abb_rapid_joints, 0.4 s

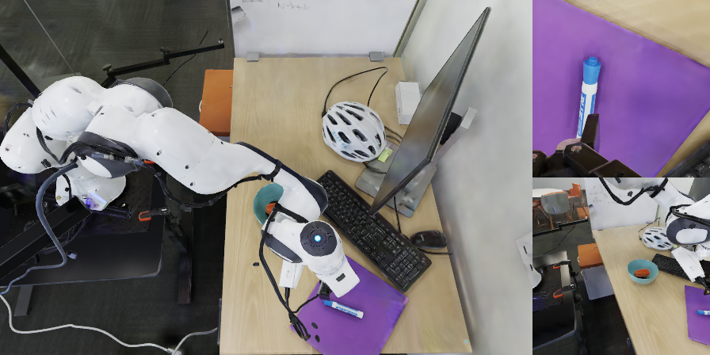R joints -24 48 -6 -81 14 141 -23, 692 -364 135, 22 -2 -98, 27 96 4, 87. Camera 497 -539 1104, 4 45 -89, 100 -8 0
MoveAbsJ [-24.4,48.4,-5.6,-80.7,13.5,140.6,-22.5], vmax, fine, tool0;
g_MoveTo 87.4;

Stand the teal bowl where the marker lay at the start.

MoveAbsJ [-23.6,32.0,-1.2,-104.8,12.9,134.9,-31.9], vmax, fine, tool0;
